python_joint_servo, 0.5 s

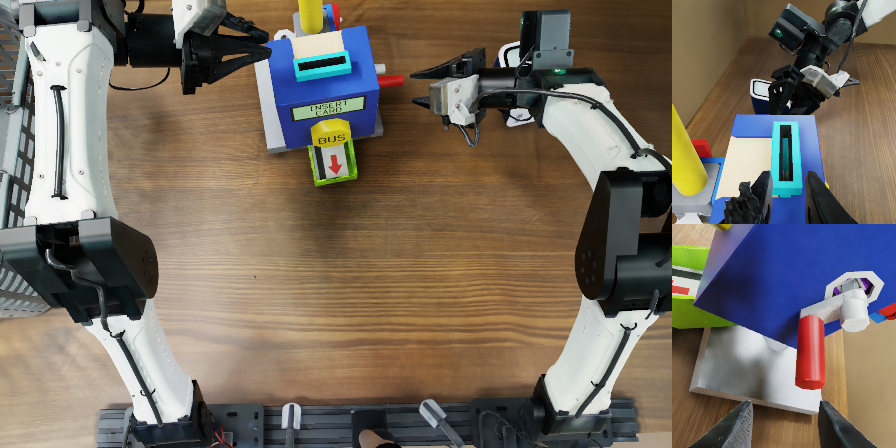R joints 2 121 87 -22 -59 -101, 483 -93 148, 27 86 -43, 72 11 69, 35. L joints 4 123 128 -84 72 77, 440 126 327, 15 -95 -29, -99 -15 -2, 16. Camera 44 41 903, 29 0 -96, -2 -100 0
right.servo_j([0.030, 2.107, 1.519, -0.383, -1.029, -1.760])
right.gripper.move(0.035)
left.servo_j([0.071, 2.143, 2.242, -1.463, 1.258, 1.342])
left.gripper.move(0.016)

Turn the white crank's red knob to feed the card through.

right.servo_j([-0.006, 2.065, 1.537, -0.442, -1.064, -1.817])
left.gripper.move(0.017)
